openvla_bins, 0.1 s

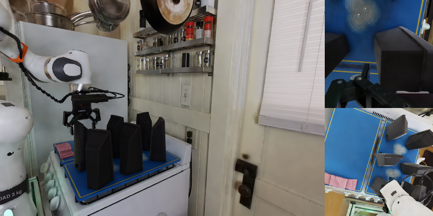R -351 111 744, -3 99 16, -73 9 -68, 87. Camera 444, 3 -98 -17

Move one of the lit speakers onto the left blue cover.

128 128 128 128 128 128 254
